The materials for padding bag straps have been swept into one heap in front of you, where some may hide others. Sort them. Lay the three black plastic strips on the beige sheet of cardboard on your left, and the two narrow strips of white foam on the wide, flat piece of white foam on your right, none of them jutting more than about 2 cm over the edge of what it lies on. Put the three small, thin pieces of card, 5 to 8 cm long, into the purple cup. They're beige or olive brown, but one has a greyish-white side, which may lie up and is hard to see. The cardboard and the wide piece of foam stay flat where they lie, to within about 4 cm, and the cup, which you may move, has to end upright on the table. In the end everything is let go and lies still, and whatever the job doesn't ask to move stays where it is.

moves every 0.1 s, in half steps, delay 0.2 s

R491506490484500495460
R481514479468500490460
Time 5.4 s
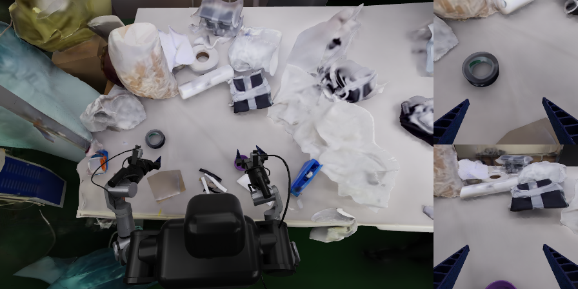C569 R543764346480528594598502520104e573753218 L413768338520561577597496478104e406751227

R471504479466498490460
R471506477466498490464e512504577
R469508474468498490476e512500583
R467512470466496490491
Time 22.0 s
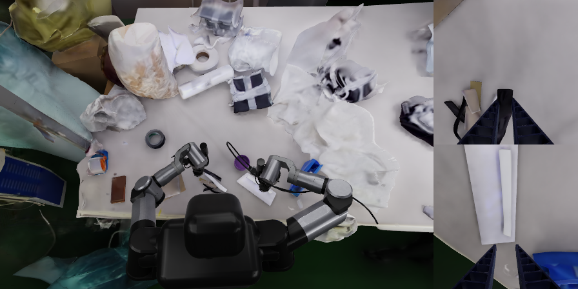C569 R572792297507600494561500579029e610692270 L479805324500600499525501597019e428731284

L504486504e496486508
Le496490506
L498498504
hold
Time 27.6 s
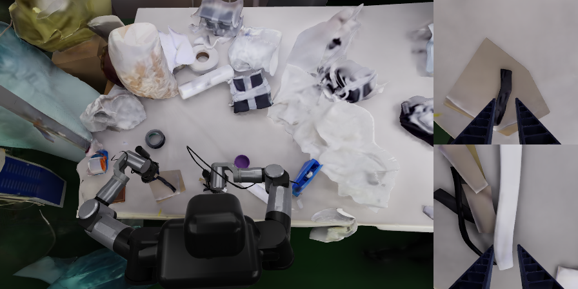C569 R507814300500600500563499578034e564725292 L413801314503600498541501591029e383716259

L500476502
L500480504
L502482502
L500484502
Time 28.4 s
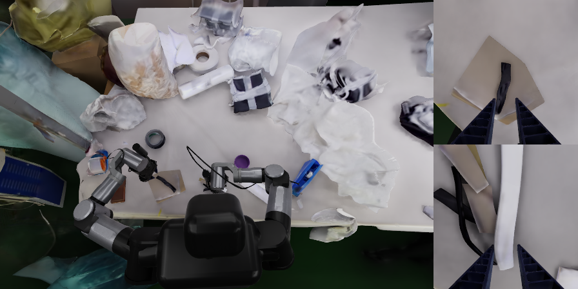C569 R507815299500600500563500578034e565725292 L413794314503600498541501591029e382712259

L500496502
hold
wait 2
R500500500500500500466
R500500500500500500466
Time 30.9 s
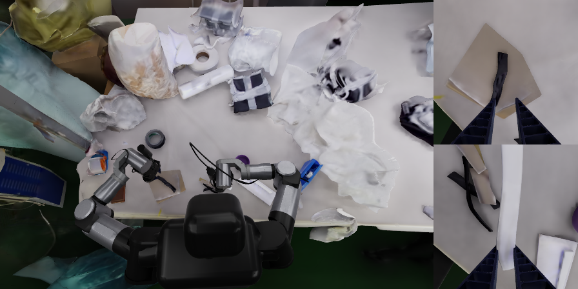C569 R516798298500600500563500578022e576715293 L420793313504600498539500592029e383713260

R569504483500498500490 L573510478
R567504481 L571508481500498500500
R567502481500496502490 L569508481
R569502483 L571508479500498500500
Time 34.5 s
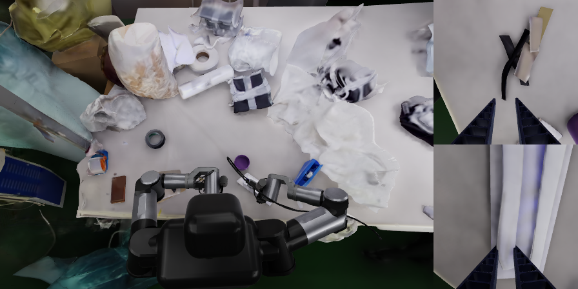C569 R567813287496600503556500583022e612703263 L501801292501600500515500599029e433727288

hold
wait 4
R500498500500500500514 L500520500
R500496500500500500512 L500540498500502500500
R500468500500500500509 L498544494
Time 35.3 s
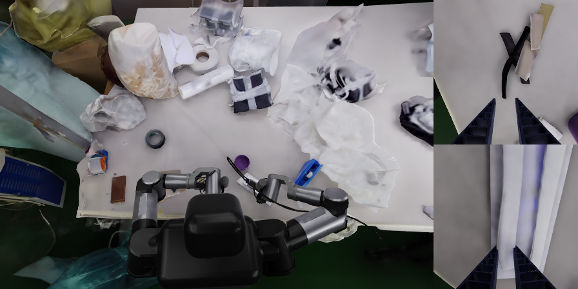C569 R567813287496600503556500583024e613701262 L502802292500600501515499599029e434728287

R500442498 L498538496498504500500
R498440502 L500530498
R498464500 L500518498
R500470502 L500514496
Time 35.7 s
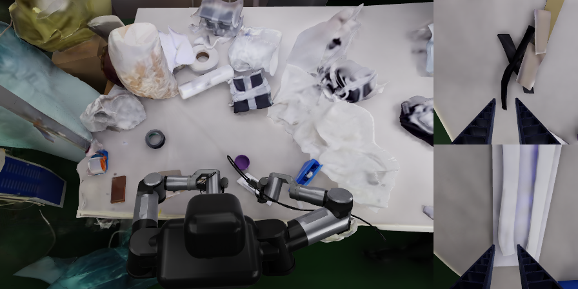C569 R568806287496600502556500583033e614698262 L501809292500600500517500598029e434730286

R500468500 L500516498
R500470502 L500516498
R500476500 L502514498
R500480500 L502510498
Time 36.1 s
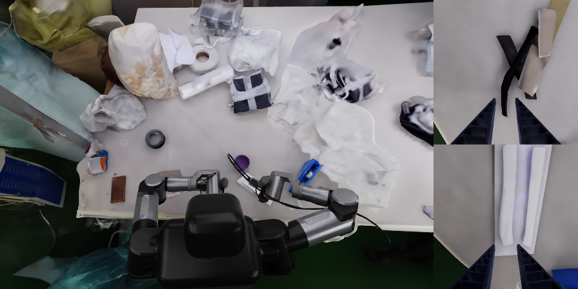C569 R568799287496600502556500583033e615692261 L501813292500600500517500598029e434731285

R498484500 L500508498
R500486498 L500508498
R500486498 L500508498
R500486500 L502506498
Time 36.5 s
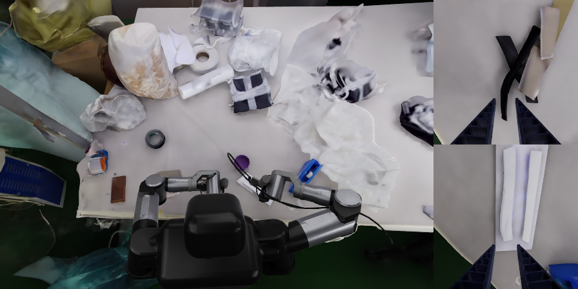C569 R567795287496600503556500583033e615689260 L501815292500600500517500598029e435732285

R500488500 L502506498
R500492500 L500506498
R500496500
hold
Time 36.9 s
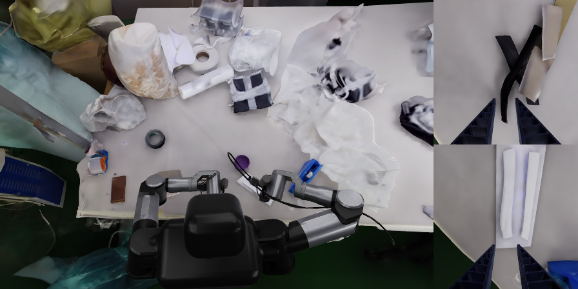C569 R567793287496600503556500583033e615688260 L501816292500600500517500598029e435732284

hold
hold
L500500500500502500470
L500500500500502500470
L500500500500500500484
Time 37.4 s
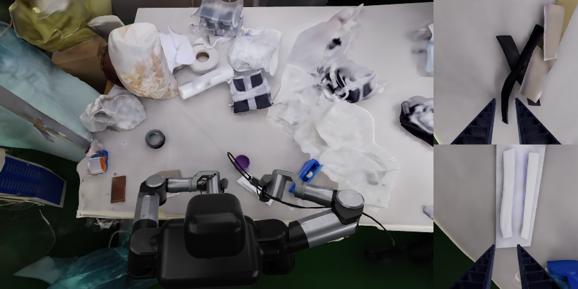C569 R568793287496600503556500583033e615688260 L501816291500600500518500598016e435733284

L500500500500500500493
L500500500500500500493
L500500500500500500493
L500486500
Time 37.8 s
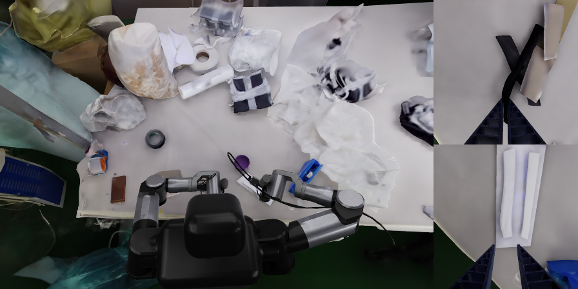C569 R568793287496600503556500583033e615688260 L501816291500600500518500598008e435732284

L500470500
L502448504
L502434502
L504428504
L504428502
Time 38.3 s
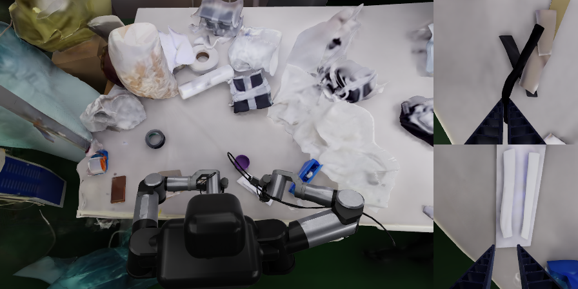C569 R568793287496600503556500583033e615688260 L501809291500600499518501598008e434730286

L502456504
L502486502
hold
hold
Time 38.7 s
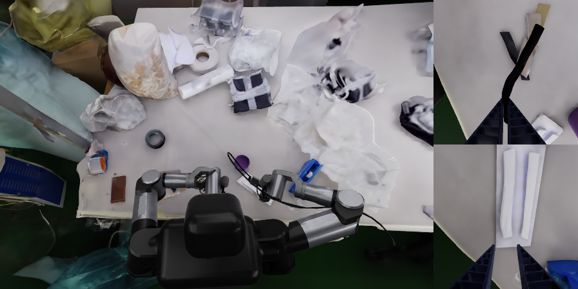C569 R568793287496600503556500583033e615688260 L501798291500600500518500598008e433726289

R470504507500496500500 L472500507500502500493
R441506513500492500500 L443502515500504500493
R449504514500494500500 L451502512
R453504516500494498500 L456500508500504500493
R439508517500494498500 L445502511
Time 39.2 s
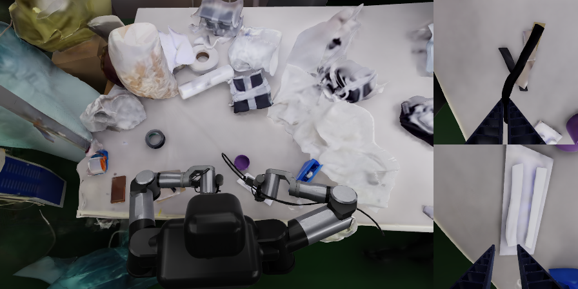C569 R560793288496600502553500585033e612694265 L494798293500600500519500598008e427725288

R429508519502494500500 L433504517500504500493
R457506512 L460500508
R457506512500496500500 L458500508
R443508515500494500500 L445502511500504498493
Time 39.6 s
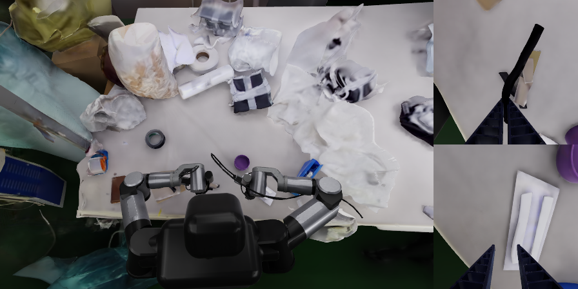C569 R548794291497600502549500587033e604704276 L482799296499600500522500597008e415722285

R431508519500492500500 L431504517500504500493
R455506514 L456502508
R453506514500496500500 L455500510500504498493
R441508515500494498500 L445502511500506498493
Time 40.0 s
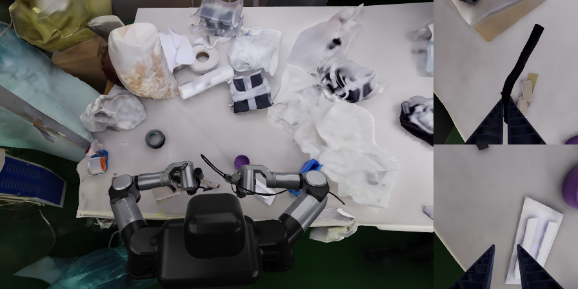C569 R536796294497600502545500589033e595710283 L470799299499600500525500597008e405719282

R431508517500492498500e434538533 L433502517500504500493
R453506512e455526518 L458502508
R453506514500494500500 L461502510500502500493
R441508517500492500500 L455504510500504500493
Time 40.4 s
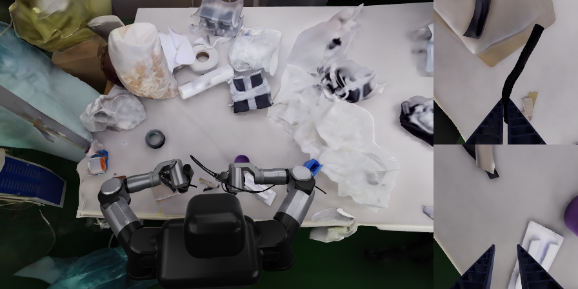C569 R525797296498600502541499591033e585715289 L460800301500600500529500596008e398716278

R431508517500490500500 L445504515500504500493
R457506512500494498500 L466502508
R457506512498494498500 L467508510500502500493
R443510513498490498500 L459514510500506500493
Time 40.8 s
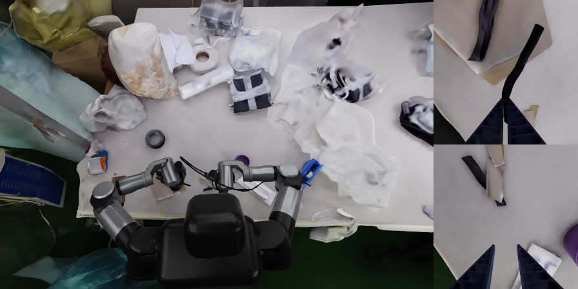C569 R513798300497600502535499594033e574718293 L451800303500600500532500595008e393713274

R445508513500490498500 L457512510e483502479
R449508514500490498500 L464526506500504500493e489514479
R441508515500488498500 L464542508500508500493
R463506510500492500500 L474530505
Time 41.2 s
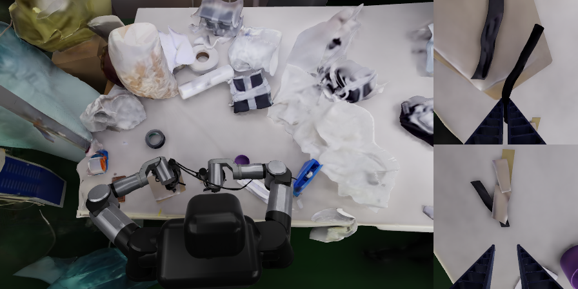C569 R501799302498600501527500596033e562719296 L443804306501600500536500593008e390713271

R470504509500492498500 L490532502
R463506510500490498500e456488508 L498542500
R459504510500490500500e456488506 L498544496
R482504509 L500524498
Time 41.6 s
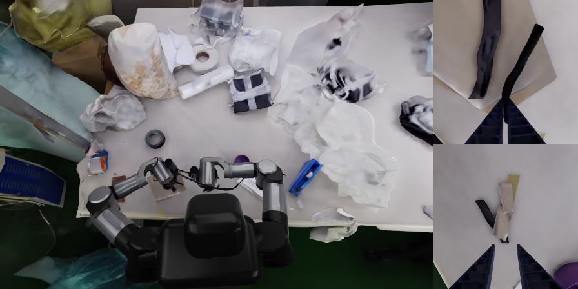C569 R492800304498600500520500598033e553719297 L439812307500600500538500593008e390715269

R484504503500494498500 L502508498
R482504505498492498500
R480504505498492500500
R486504505
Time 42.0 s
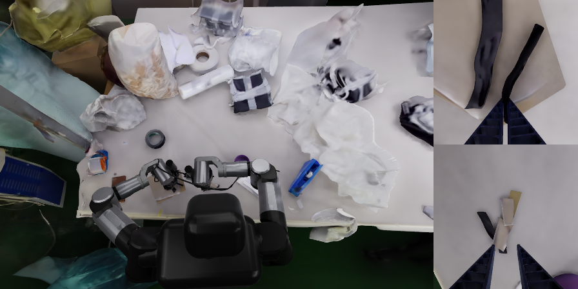C569 R488801305499600500515500599033e548718298 L439814307500600500537500593008e391717269

R486502501500496500500
R488502503500494498500
R488502503
R490504504500496500500
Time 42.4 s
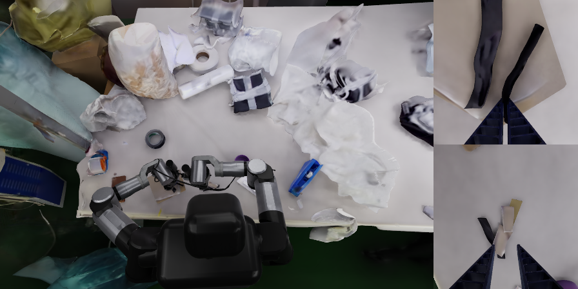C569 R485801306500600500510500600033e544717297 L439814306500600500538500593008e391718269

R492504502
R496502500
Re494492504
Re496492504
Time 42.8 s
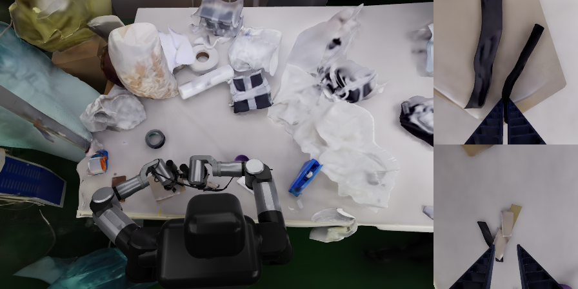C569 R483801307500600500508500600033e542717297 L439814306500600500538500593008e391718269

hold
hold
hold
hold
